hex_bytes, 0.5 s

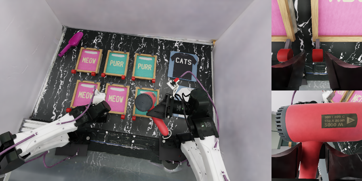R 71 585 91, -96 20 19, 25 93 29, 54. L -198 807 100, 3 93 36, 99 2 -12, 48. Camera 856, 1 95 30, 100 -1 0

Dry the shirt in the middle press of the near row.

7FB7FF7FB80E7EE7F19A28007FA7FC7EF8137FB713
